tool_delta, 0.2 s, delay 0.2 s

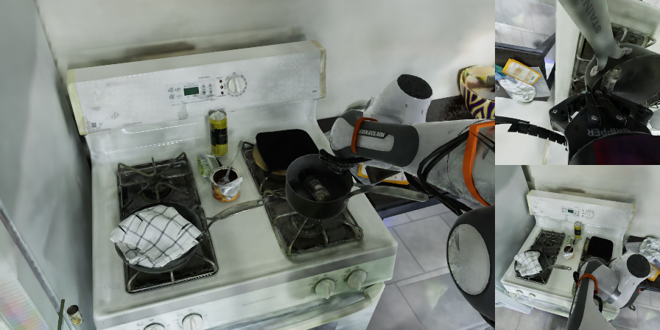R 256 721 775, -17 92 34, -89 0 -45, 4. Camera 1039, 1 68 74, 100 -1 0

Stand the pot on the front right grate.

R502501504500501500497
